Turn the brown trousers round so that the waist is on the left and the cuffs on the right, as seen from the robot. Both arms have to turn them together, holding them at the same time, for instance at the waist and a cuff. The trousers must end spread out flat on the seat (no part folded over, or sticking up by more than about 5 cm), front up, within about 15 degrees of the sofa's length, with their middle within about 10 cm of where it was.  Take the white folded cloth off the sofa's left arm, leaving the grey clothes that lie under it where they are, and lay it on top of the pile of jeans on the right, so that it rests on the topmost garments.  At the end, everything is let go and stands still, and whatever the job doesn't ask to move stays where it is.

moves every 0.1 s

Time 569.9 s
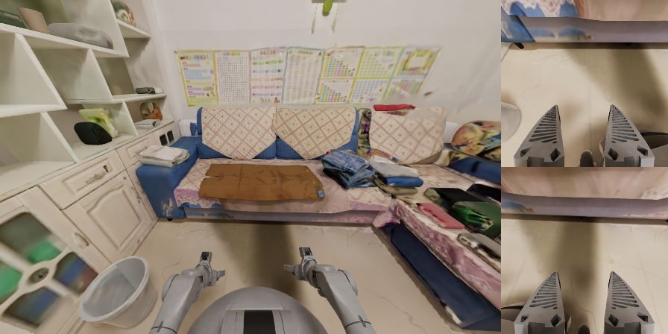C530 R560714349499586551600501501119e551610230 L447717344500588548600501499119e433609229 E500530

R506489507 L489486503500509505500 B500500499 E499499
R513479515 L477472505500518510500
R518469522500499500492 L463461507501523515492
R518466525500498500492 L458458507501526517492
R518464526501499500492 L457457508501527518492
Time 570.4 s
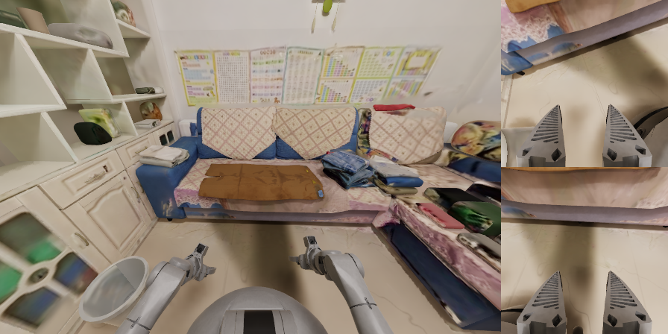C530 R566703356498586550600501503110e555611236 L436702347500587549591520464110e413602232 E500530

R517463525501499500500 L455457508501527518500
R514463523500499500493 L456457509501528518493
R513463523500499500495 L457457509501528519500
R510463522501499500493 L459459509501528519494
R510463521 L460460508500528518500
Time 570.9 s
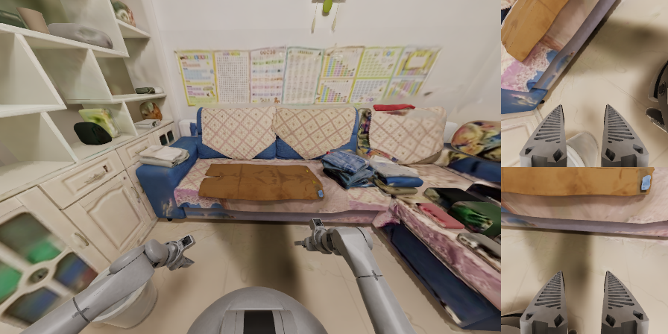C530 R572686366497586551600501505099e563610247 L417681351498586551556543429099e387577239 E500530

R508463518500499500494 L460462508500528518494
R507463517 L462464507500528519495
R513461515498499497493e574481529 L463468504499528519493
R512455515498499497495e568477533 L463471501498527518500
R513448515498499497493e560474535 L464476497497527518494e495465489
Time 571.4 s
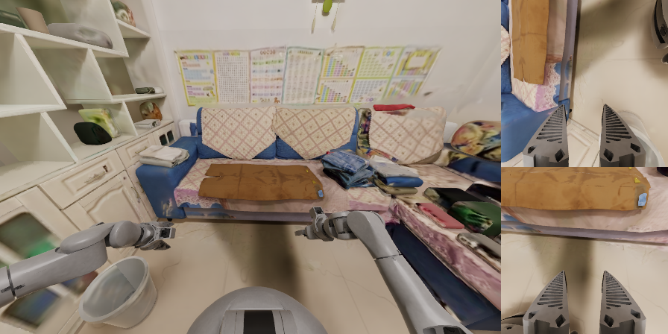C530 R571673371494586551600502507088e579607255 L397659359496583555501555417088e376547242 E500530

R513444517499499497500e551473535 L467484491496528519500e497484481
R510444517500499498493e541474534 L466485491496526517493
R507447518e530476531 L466484494496525517495
R503454517501499498494 L465483496496525518494
R498460515 L465481498497526518500e499497493
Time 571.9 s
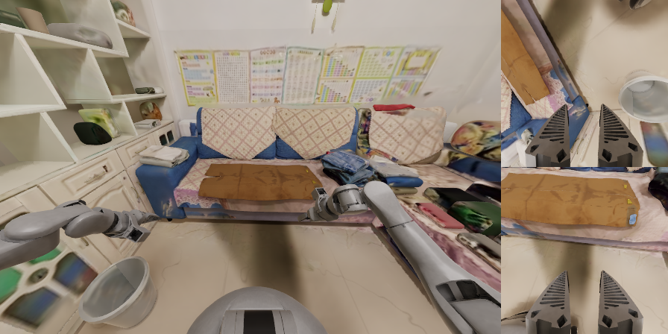C530 R570652377494587549600502510077e595596268 L379646360494583555446544428077e375539237 E500530

R492463512501499499493 L465479500497526517493e500498497
R498461514502500498495e558444517 L464473506498525517495
R504456517503501497493 L465472509499525517494
R500452518503501498500 L466475507499526518500
R493454516503501499494e526446522 L467478505498525517494e501491510
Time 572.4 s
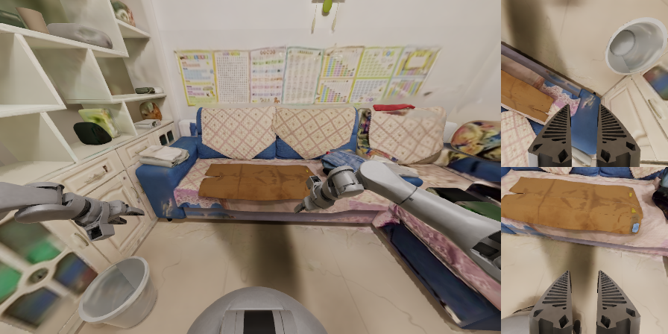C530 R563638378493588547599501513065e613575276 L361634363493582556410518461066e375534238 E500530

R492452517504501499500 L469479505498523516500
R491454518504501500495 L473476509499519513495
R490460515504500500500 L478482507499516512500
R495472512503500500500 L488491503499509507500e500499503
R499483509 L498499499499503501500
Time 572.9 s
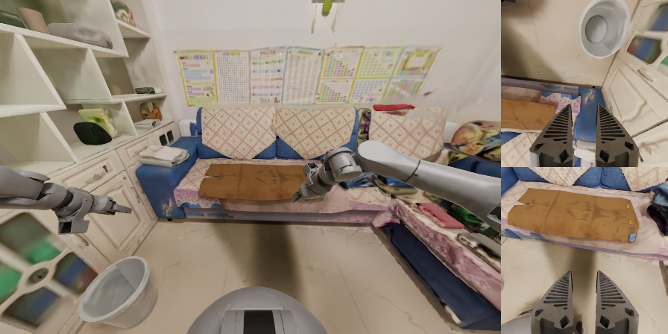C530 R558624382493587549599500513060e619558283 L350627365492582556401499487060e375531242 E500530

R501494504 L500496502
L499498501
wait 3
B505499499
B510498498
B515497498
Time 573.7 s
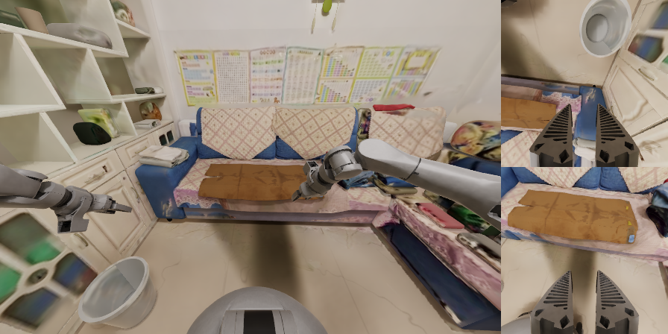C530 R558623383494587549599500513060e619558284 L350626366493582557401500487060e375531243 E500530

B518496497
B520495497
B521495497
B521495497
B521495497
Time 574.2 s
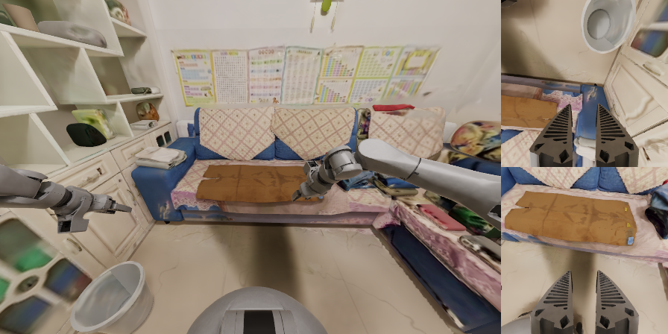C530 R558624382494587550599500511060e617558282 L350627368493582557401500489060e373532244 E500530

B521495497
B521494497
B522494497
B522494497
B522494497
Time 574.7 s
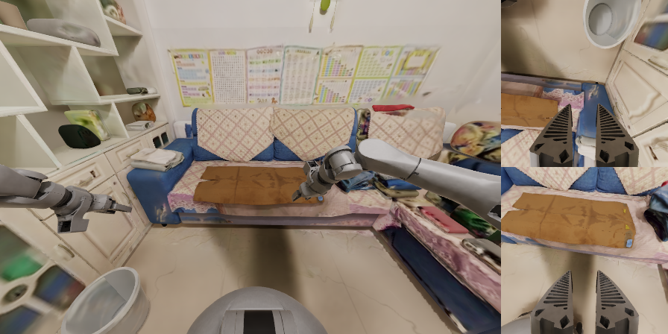C530 R563621387493587549599500513060e624555288 L354623369492582557401500487060e380529246 E500530

B522494497
B521494497
B521495497
B521495497
B521495497
